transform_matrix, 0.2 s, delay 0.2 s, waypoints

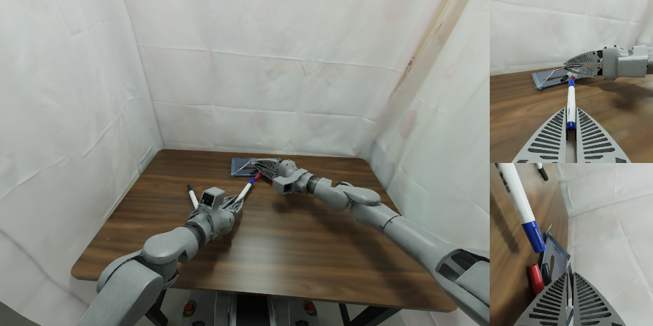R 527 -37 57, 71 69 -17, 25 -1 97, 8. L 343 45 42, 81 -41 -42, -45 -89 0, 15. Base. Camera -112 24 567, 78 -1 -62, -1 -100 0
right matrix: -0.664 0.250 0.705 0.527 0.726 -0.010 0.687 -0.037 0.179 0.968 -0.174 0.057; gripper: 0.008
left matrix: 0.375 -0.453 0.809 0.343 -0.187 -0.891 -0.413 0.045 0.908 0.004 -0.419 0.042; gripper: 0.015
base: 0.000 0.000 0.000

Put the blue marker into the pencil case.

right matrix: -0.662 0.249 0.707 0.527 0.727 -0.013 0.686 -0.038 0.180 0.968 -0.173 0.058; gripper: 0.002
left matrix: 0.362 -0.522 0.772 0.349 -0.217 -0.853 -0.475 0.028 0.907 0.004 -0.422 0.042; gripper: 0.000
